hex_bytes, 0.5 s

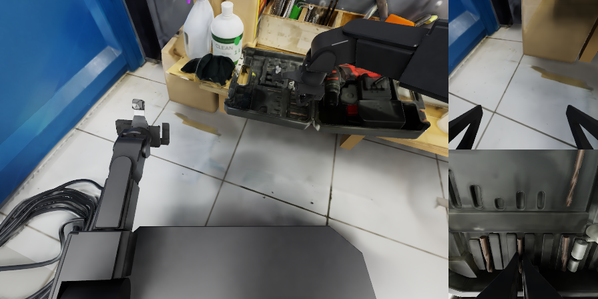R 231 456 426, 0 100 0, 20 0 98, 4. L -243 516 387, -9 53 84, 99 15 1, 99. Base. Camera 478, 0 87 50, 100 0 0

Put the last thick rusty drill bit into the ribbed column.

7FE7F980180B8067F0CFD800800800800800800031800800800
